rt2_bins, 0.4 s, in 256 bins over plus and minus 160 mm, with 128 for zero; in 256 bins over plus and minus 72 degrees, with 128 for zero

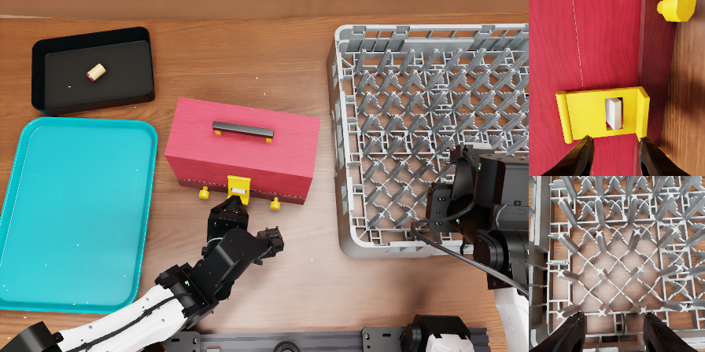R 237 -265 215, 55 -3 -83, -6 -100 0, 32. L 257 83 96, 84 -14 -52, -51 11 -85, 26. Camera 32 36 907, 33 -1 -94, -2 -100 1

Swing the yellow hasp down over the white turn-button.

0 128 128 128 128 128 128 161 133 127 122 129 129 130 180
